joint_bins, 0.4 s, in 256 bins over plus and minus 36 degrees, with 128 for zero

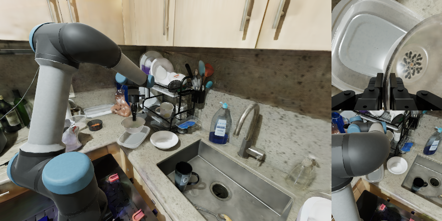R joints -150 -64 92 -96 -100 67, 416 344 131, -24 -35 -91, -52 -74 42, 7. Camera 3 -397 579, 63 66 -42, 73 -68 3

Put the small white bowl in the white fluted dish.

99 123 139 104 106 59 1
